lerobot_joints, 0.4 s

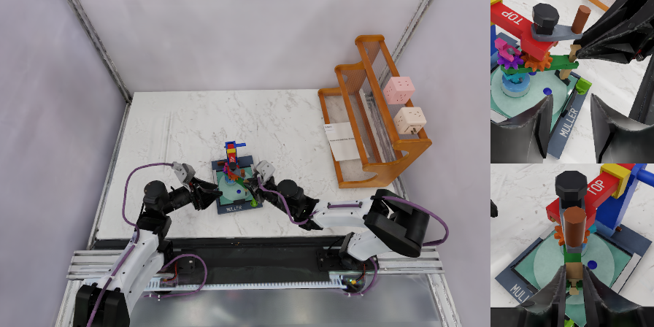R joints 58 83 27 45 10 0, 235 24 129, 65 73 -18, 75 -66 1, 15. L joints -11 39 8 23 48 -12, 201 130 150, 50 -86 -9, -80 -50 32, 36. Camera -167 28 953, 50 0 -87, -1 -100 -1
{"right_j1.pos": 57.7, "right_j2.pos": 82.9, "right_j3.pos": 26.8, "right_j4.pos": 44.9, "right_j5.pos": 10.2, "right_j6.pos": 0.1, "right_grip.pos": 17, "left_j1.pos": -11.3, "left_j2.pos": 39.2, "left_j3.pos": 8.4, "left_j4.pos": 22.8, "left_j5.pos": 48.1, "left_j6.pos": -12.0, "left_grip.pos": 41}

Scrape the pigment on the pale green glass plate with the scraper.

{"right_j1.pos": 57.7, "right_j2.pos": 85.0, "right_j3.pos": 26.0, "right_j4.pos": 47.8, "right_j5.pos": 10.1, "right_j6.pos": -0.1, "right_grip.pos": 0, "left_j1.pos": -11.3, "left_j2.pos": 39.2, "left_j3.pos": 8.4, "left_j4.pos": 22.8, "left_j5.pos": 48.1, "left_j6.pos": -12.0, "left_grip.pos": 42}
